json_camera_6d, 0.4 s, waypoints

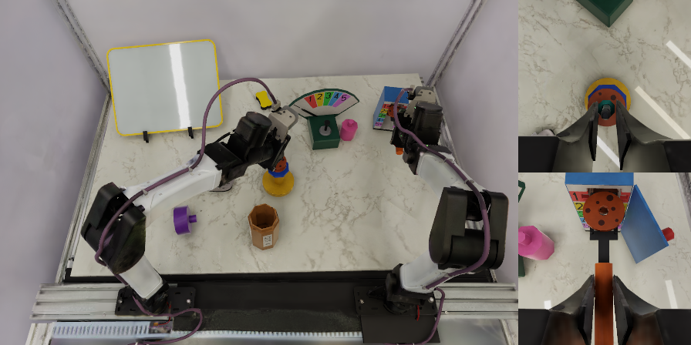R 397 -117 1009, 13 -47 87, 99 11 -9, 18. L 50 -52 935, 57 -24 79, 73 58 -35, 17. Camera 963, -3 -50 -87
{"right": {"position": [0.397, -0.117, 1.009], "rotation": [0.051, -0.874, -0.484, 0.990, 0.107, -0.089], "gripper": 0.018}, "left": {"position": [0.050, -0.052, 0.935], "rotation": [0.377, -0.775, -0.507, 0.733, 0.584, -0.348], "gripper": 0.017}}

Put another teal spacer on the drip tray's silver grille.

{"right": {"position": [0.397, -0.118, 1.010], "rotation": [0.051, -0.874, -0.484, 0.990, 0.107, -0.089], "gripper": 0.000}, "left": {"position": [0.054, -0.077, 0.905], "rotation": [0.331, -0.752, -0.570, 0.734, 0.585, -0.346], "gripper": 0.000}}
